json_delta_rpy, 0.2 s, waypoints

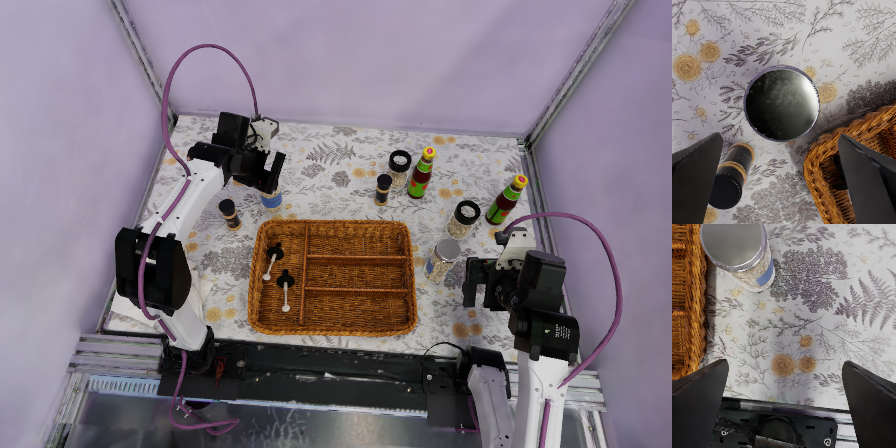R 159 -307 201, 70 7 -71, 9 -100 -1, 84. L 418 214 168, 56 -25 -79, -39 -92 1, 85. Camera -156 2 990, 49 2 -87, 6 -100 2

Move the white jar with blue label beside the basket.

{"right": {"grip": 1.00}, "left": {"position": {"x": 18.0, "y": -9.3, "z": -21.4}, "rotation": {"roll": -0.2, "pitch": -0.4, "yaw": -0.2}}}
